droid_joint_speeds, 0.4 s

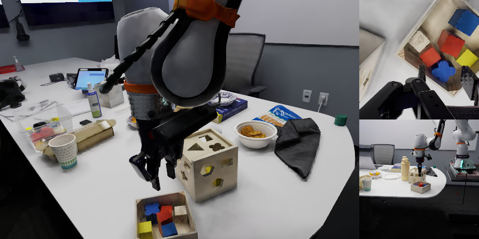R joints 38 25 -1 -131 -1 156 32, 421 316 142, -1 -1 -100, -7 100 -1, 45. Camera 78 555 481, 68 -60 -42, -69 -72 -8

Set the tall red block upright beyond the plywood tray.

[0.18, 0.11, -0.08, 0.03, 0.07, 0.09, 0.44, 0.49]
